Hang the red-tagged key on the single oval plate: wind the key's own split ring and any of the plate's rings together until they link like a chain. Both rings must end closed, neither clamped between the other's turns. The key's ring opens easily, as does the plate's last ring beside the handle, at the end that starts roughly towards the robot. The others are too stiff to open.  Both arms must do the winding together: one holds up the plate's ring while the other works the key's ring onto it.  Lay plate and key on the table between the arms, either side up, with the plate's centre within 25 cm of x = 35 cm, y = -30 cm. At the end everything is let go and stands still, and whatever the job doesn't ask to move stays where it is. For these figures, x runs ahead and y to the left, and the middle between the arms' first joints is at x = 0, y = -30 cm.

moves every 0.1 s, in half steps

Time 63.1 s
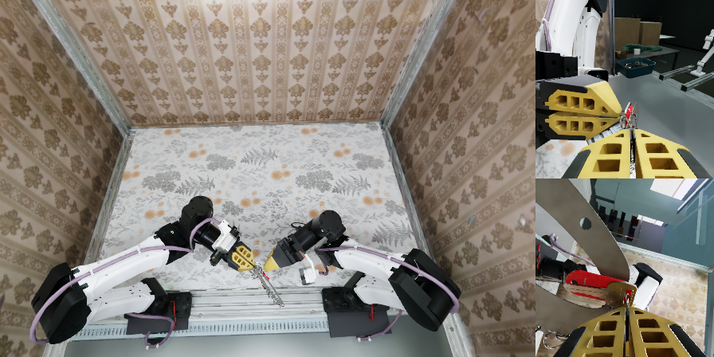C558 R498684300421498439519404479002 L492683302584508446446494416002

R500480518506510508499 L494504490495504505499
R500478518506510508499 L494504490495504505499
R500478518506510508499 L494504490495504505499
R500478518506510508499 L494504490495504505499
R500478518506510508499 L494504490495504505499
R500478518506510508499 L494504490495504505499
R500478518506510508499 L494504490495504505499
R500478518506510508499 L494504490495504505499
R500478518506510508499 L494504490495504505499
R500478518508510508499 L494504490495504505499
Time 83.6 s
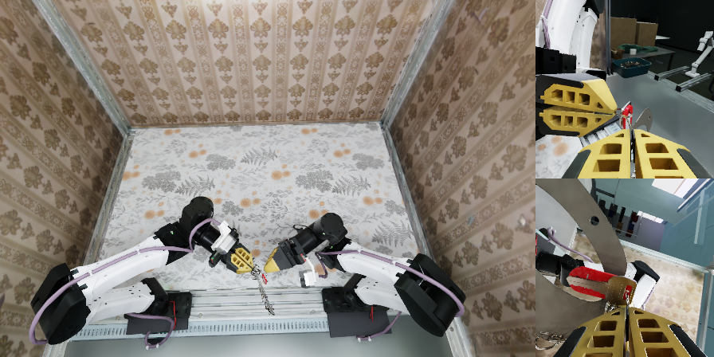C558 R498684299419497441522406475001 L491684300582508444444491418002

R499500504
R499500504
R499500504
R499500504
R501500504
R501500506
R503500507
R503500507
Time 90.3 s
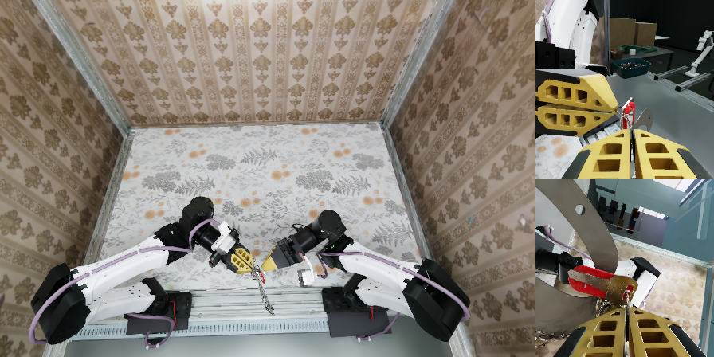C558 R497681300418497443520405477001 L491683300582508443444492418002

R504502491 L502502502
R506502491 L501502504
R506502491 L501502504
R506500493 L501502504
R504500493
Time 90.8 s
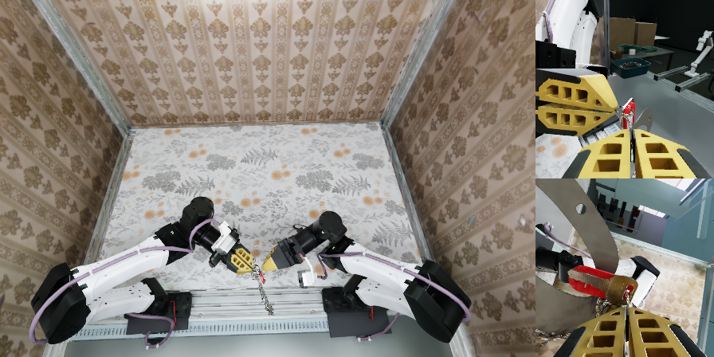C558 R497682300417496444520405476001 L491684300582508443443492418002

R504500493
R504500493
R505500495
R503500495
R503500495
R503500495
R503500495
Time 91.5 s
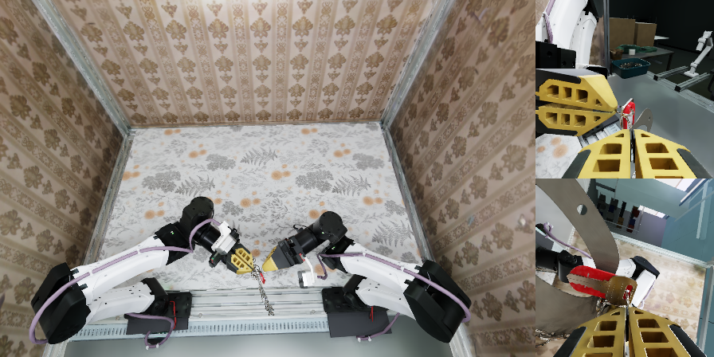C558 R497681300417496444521405476001 L491683300582508443443492418002

R503500495
R503500497
L499502504
L501500504
R498504500495500495500 L503498505
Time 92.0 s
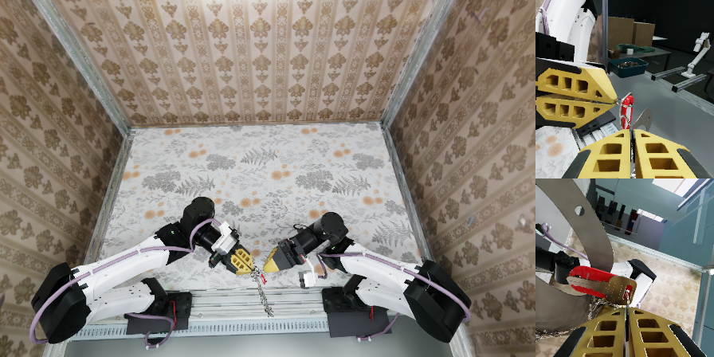C558 R498681299418496442523406474001 L491684299581508442443489419002

R498504502495500495499 L503498505
R498504502495500495500 L503498505505496497499
R499504506495504497500 L502496509505496497499
R498502508495504497500 L502496509505496497499
R499500512492510498500 L503496515505492495499
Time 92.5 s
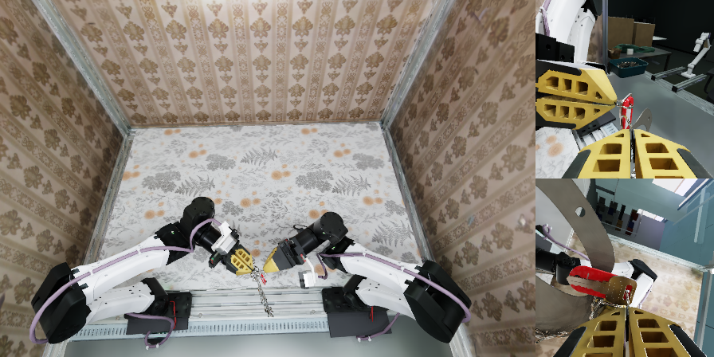C558 R498681299418496442522406475001 L491684299581508442443489419002

R498500518490514500500 L503496521508490494499
R498498528487520501500 L503494531508486492499
R498496534485526503500 L502496535508482492499
R497496542483532504500 L501498539506480493499
R496494546480536506500 L502498544508478492499
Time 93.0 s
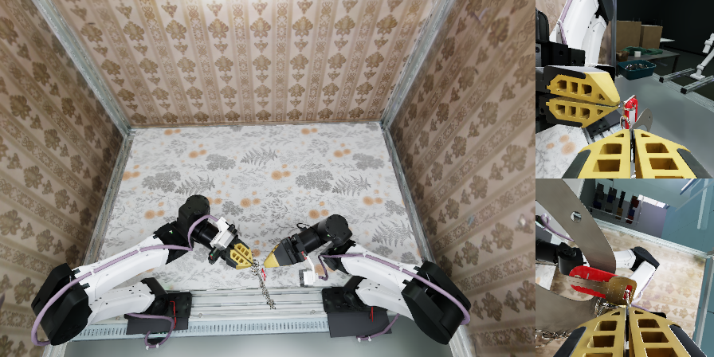C558 R498681303413493451520405478001 L491683304585506447447493415002

R495492550480538508500 L504496548508474492499
R496488552479540510500 L503494550508474490499
R496486554479542510500 L505494552508472490499
R498486555479542512500 L504492554508472490499
R500484555479542512500 L504494554508472492499
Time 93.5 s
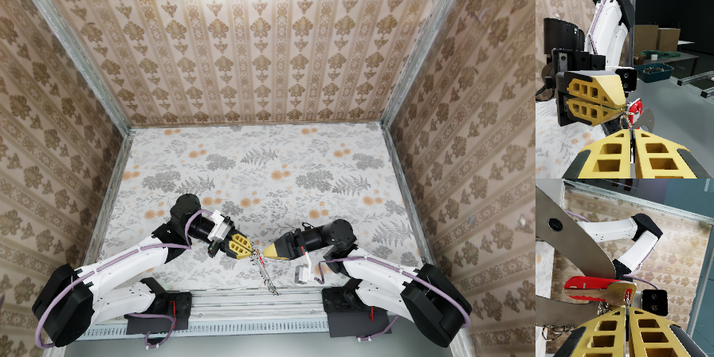C558 R497680309406487468519403483001 L491682310590504456456497410002

R500488553479540510500 L505494552508472492499
R501488543484532509500 L505498540506476493499
R501492539486530507500 L504498536505478495499
R500500537483526504500 L504498536505480495499
R500502535483526504500 L503498540505480495499
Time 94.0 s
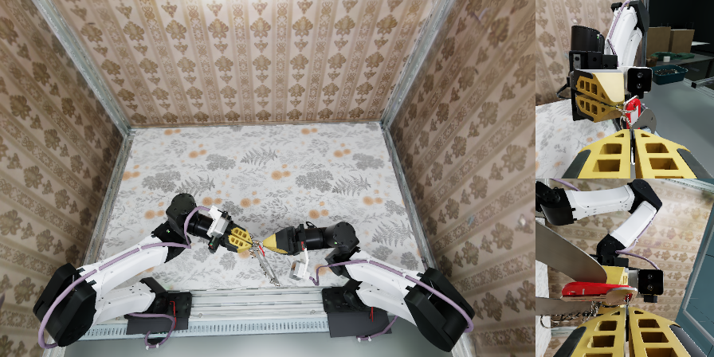C558 R497678316403481486521403486001 L491681315593502465465500406002

R500502535483524504500 L503498540505478495499
R501504533483524502500 L502498537505478495499
R501504525485520503500 L501498531505482495499
R500504520485516503500 L502500527503484495499
R500506516487512501500 L503500525503484497499
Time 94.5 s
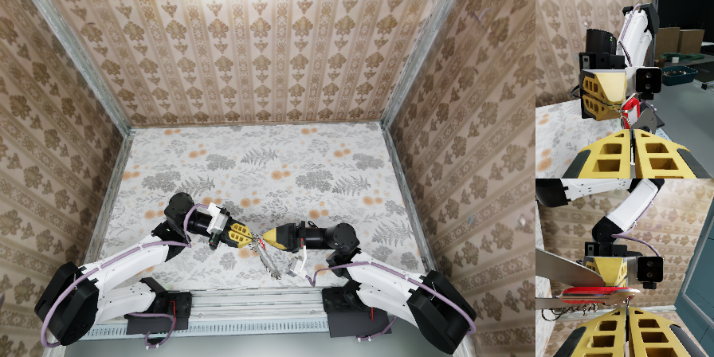C558 R497677320402479496521403487001 L491681318595501469469502405002

R499508514487510501500 L503502523503486497499
R500508510490508500500 L501500521503486497499
R500508508490506500500 L502500519503488497499
R501508506492504500500 L500500518503488497499
R501506504492504500500 L502500519502488498499
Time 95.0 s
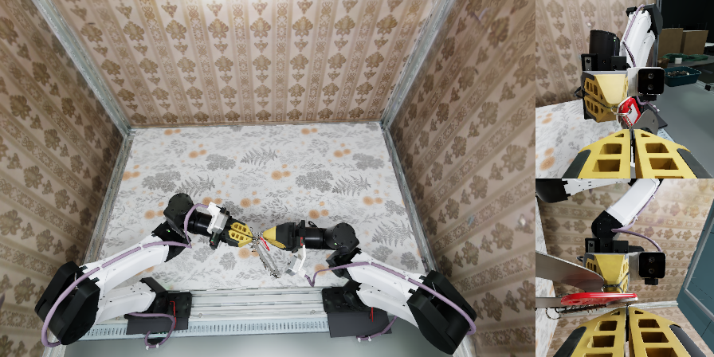C558 R497678321402479500521403489001 L491681320596500472472502404002

R502504502494504501500 L500500516502490498499
L501500513502492498499
L501500506
hold
hold
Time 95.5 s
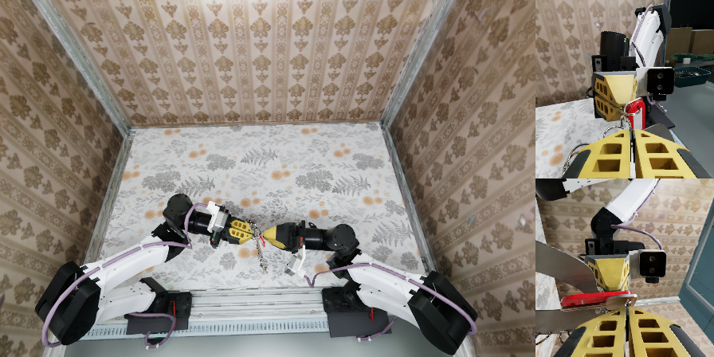C558 R497678321402479502521403492001 L491681322597500476476503403002

hold
hold
hold
hold
hold
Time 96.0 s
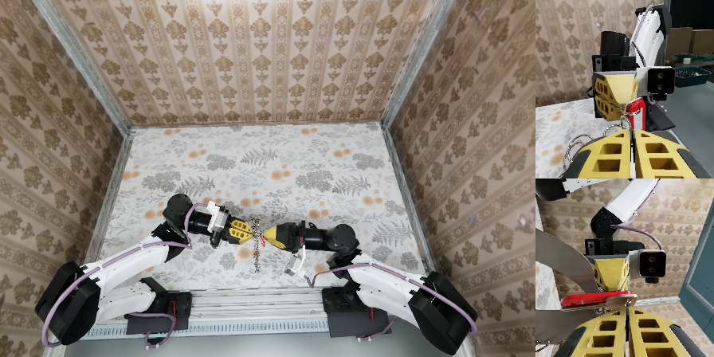C558 R497678321402479502521403492001 L491681322597500476476503403002

hold
hold
hold
hold
hold
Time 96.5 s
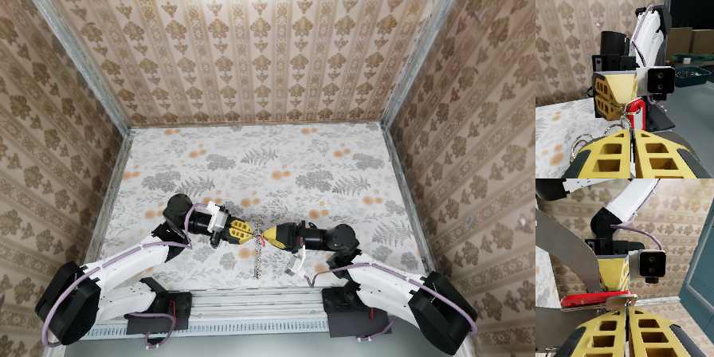C558 R497678321402479502521403492001 L491681322597500476476503403002

hold
hold
hold
hold
hold
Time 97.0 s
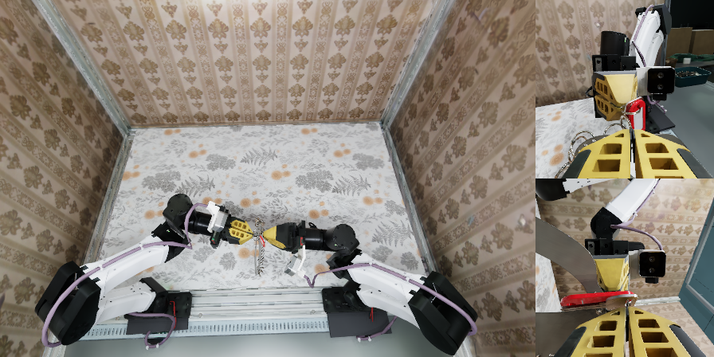C558 R497678321402479502521403492001 L491681322597500476476503403002

hold
hold
hold
hold
hold
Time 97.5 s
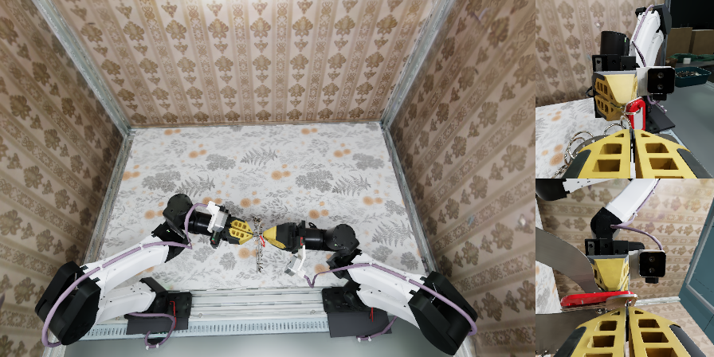C558 R497678321402479502521403492001 L491681322597500476476503403002

hold
hold
hold
hold
hold
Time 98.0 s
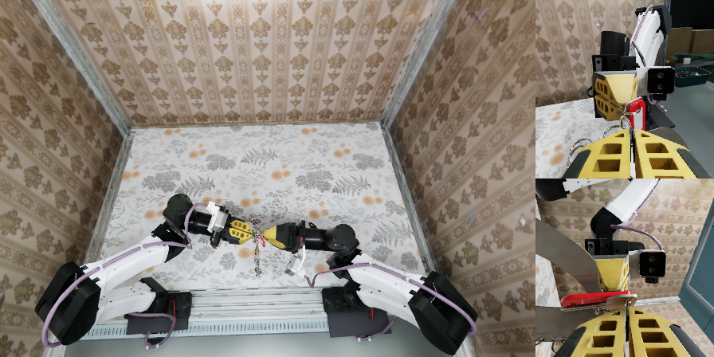C558 R497678321402479502521403492001 L491681322597500476476503403002

hold
hold
hold
hold
hold
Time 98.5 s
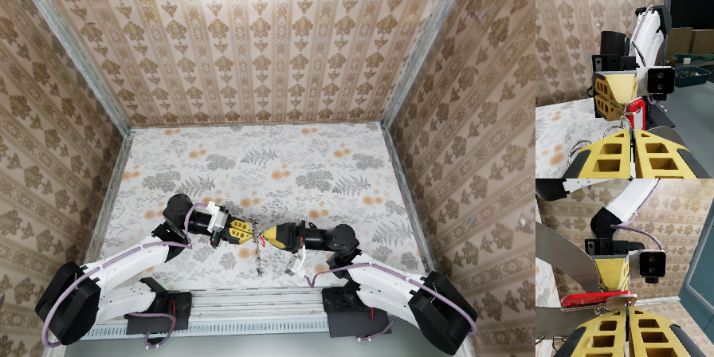C558 R497678321402479502521403492001 L491681322597500476476503403002

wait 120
R496500499
R493500496
R491502496
R489502502
R492502508
R493502513498506500500
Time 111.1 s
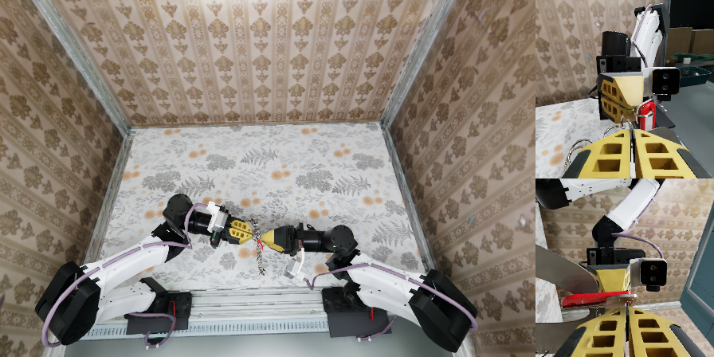C558 R496679319402480499521402492001 L491681322597500476476503403002

R497498512500506502500
R497498512500506502500
R497496512500506502500
R497496512500506502500
R498494508
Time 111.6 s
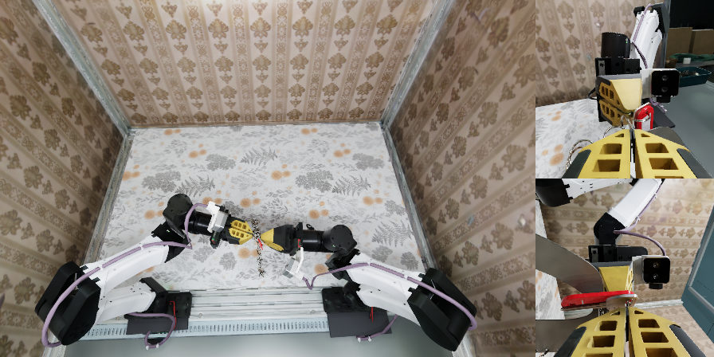C558 R496679320402480500520402493001 L491681322597500476476503403002

R499494506
R500494502
R500494502
R502494502
R502494502
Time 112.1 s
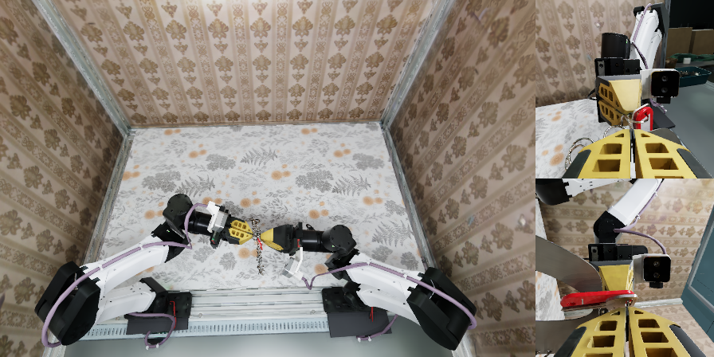C558 R495679320402480501520402493001 L491681322597500476476503403002

R502494502
R502494502
R502494502
R502494502
R502494502
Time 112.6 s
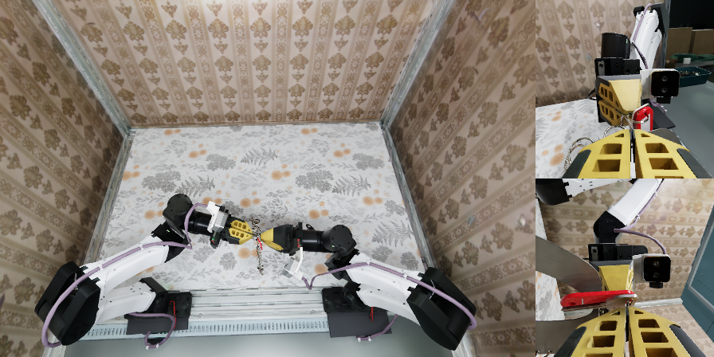C558 R495679320402480501520402493001 L491681322597500476476503403002

R500494502
R500494502
R500494502
R500494502
R500496502
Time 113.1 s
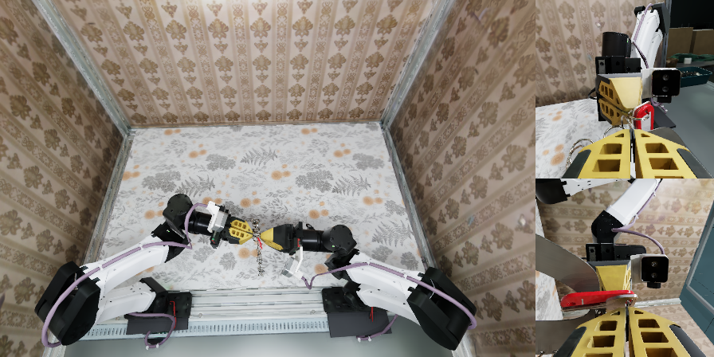C558 R495678321402478501521403491001 L491681322597500477477503403002

hold
R500510498
R499512496
R499512496
R499512496
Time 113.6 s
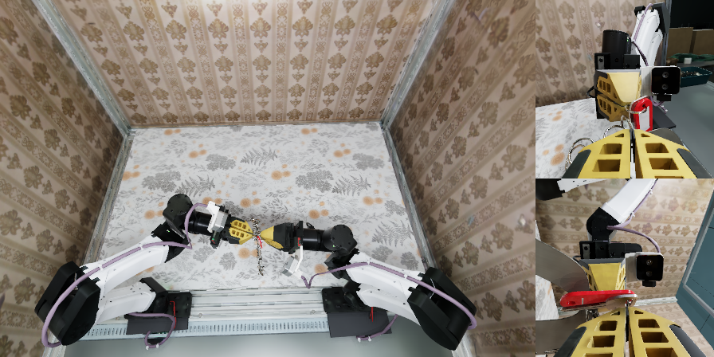C558 R495677321403477502522403491001 L491681322597500477477503403002

R500512498
R500512498
R500512498
R499512496
R499512496
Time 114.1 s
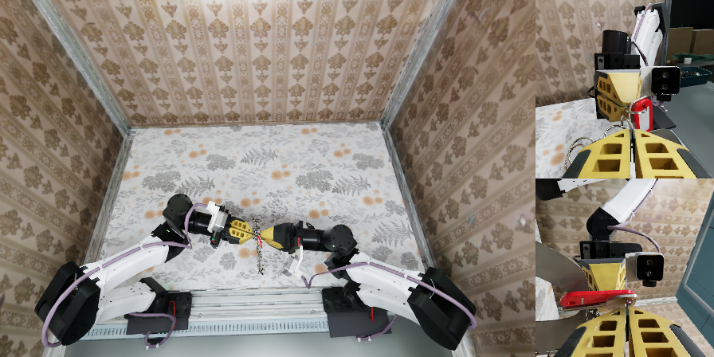C558 R495677321403478502522403491001 L491681322597500477477503403002

R499512496
R500510498
R500508498
R500506498
hold
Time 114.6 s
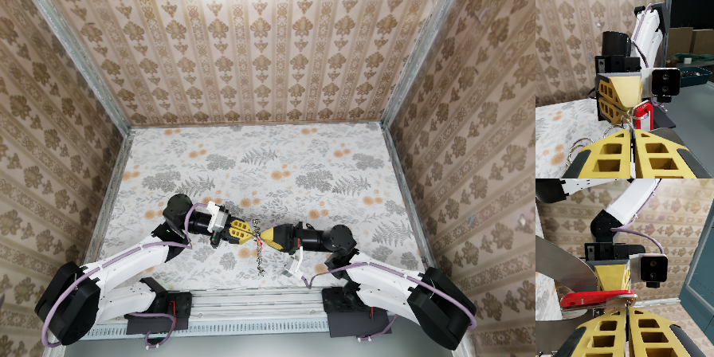C558 R495678321402479501521403492001 L491681322597500477477503403002

hold
hold
hold
hold
hold
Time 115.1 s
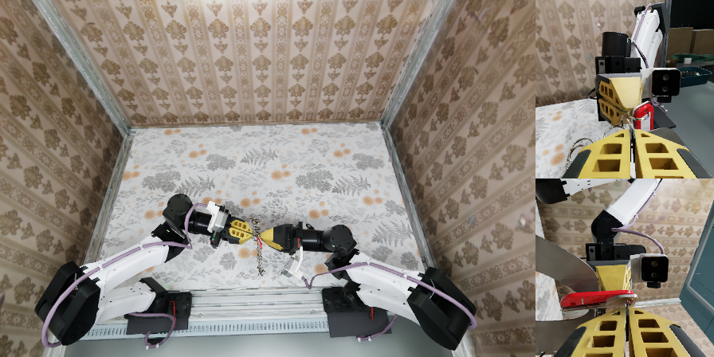C558 R495679320402479501521403492001 L491681322597500477477503403002

hold
hold
hold
hold
hold
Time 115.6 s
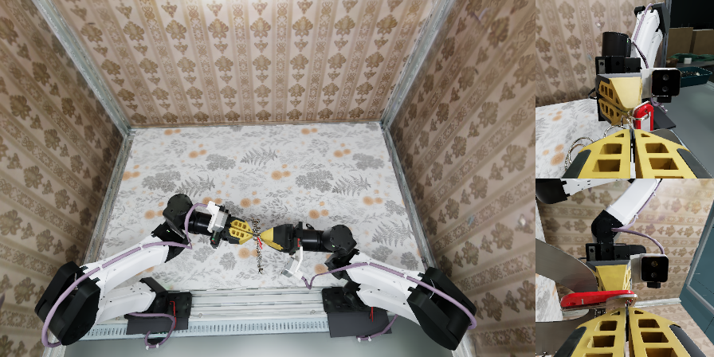C558 R495679320402479501521403492001 L491681322597500477477503403002

hold
hold
hold
hold
hold
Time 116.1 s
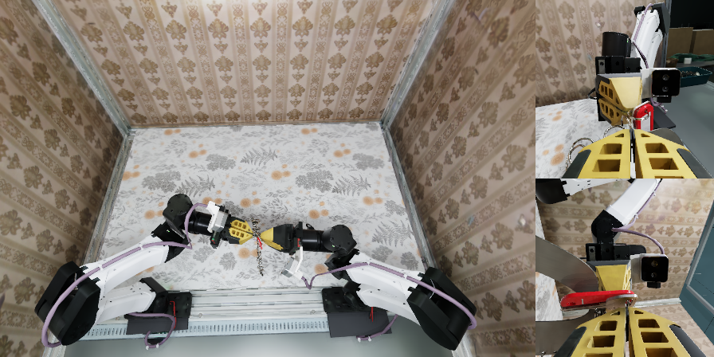C558 R495679320402479501521403492001 L491681322597500477477503403002

hold
hold
hold
hold
hold
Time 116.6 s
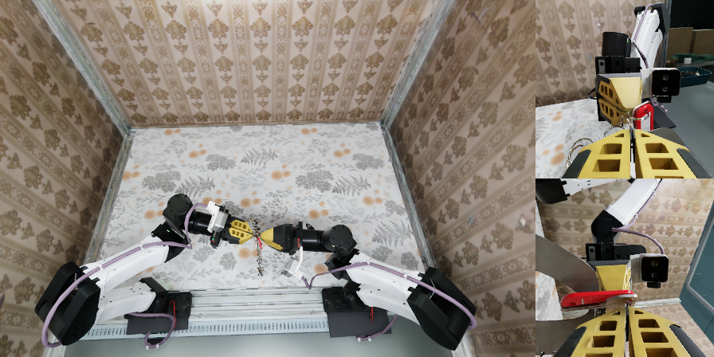C558 R495679320402479501521403492001 L491681322597500477477503403002

hold
hold
hold
hold
hold
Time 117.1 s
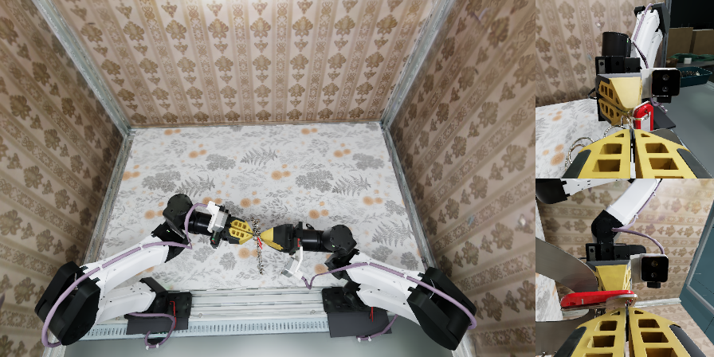C558 R495679320402479501521403492001 L491681322597500477477503403002

hold
hold
hold
hold
hold
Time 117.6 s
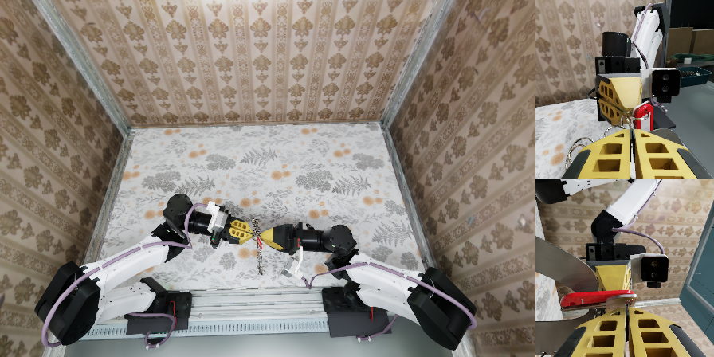C558 R495679320402479501521403492001 L491681322597500477477503403002

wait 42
R500498502
R501498504
R501498504
R499498506
R499498506
R499498506
R499498506
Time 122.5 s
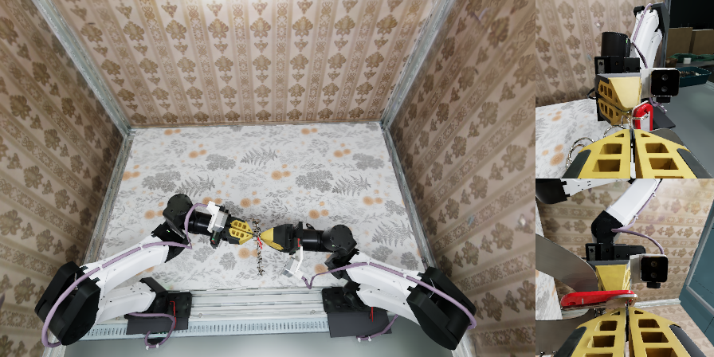C558 R495679320402479501521403492001 L491681322597500476476503403002

R499498506
R499498506
R499498504
R499498504
R499498504
R499498504
R499498504
R499498504
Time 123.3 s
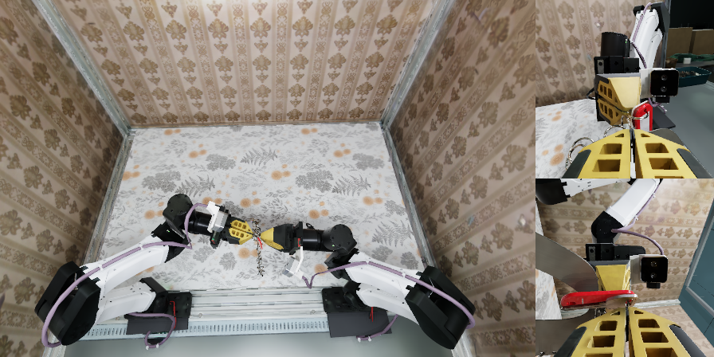C558 R495679320402479500521403491001 L491681322597500476476503403002

R499498504
R499498504
R499498504
R499498504
hold
hold
